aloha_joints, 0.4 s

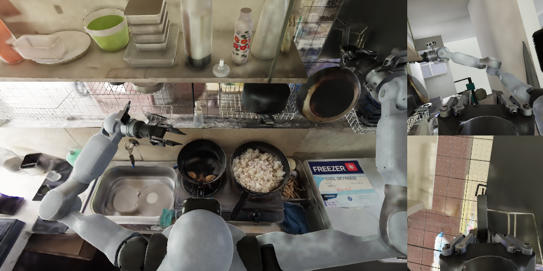R joints -69 -36 60 60 107 -30 -24, 621 -515 831, 100 9 -2, 9 -98 15, 19. L joints 145 24 -139 -94 -96 8 76, 336 80 639, -34 -93 10, -92 31 -24, 39. Camera -98 -18 1174, 64 3 -76, 2 -100 -2
[2.532, 0.426, -2.426, -1.641, -1.681, 0.147, 1.334, 0.44, -1.210, -0.633, 1.043, 1.052, 1.864, -0.529, -0.414, 0.21]

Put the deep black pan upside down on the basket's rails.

[2.532, 0.426, -2.426, -1.641, -1.681, 0.147, 1.334, 0.45, -1.226, -0.682, 0.995, 0.997, 1.905, -0.532, -0.453, 0.00]
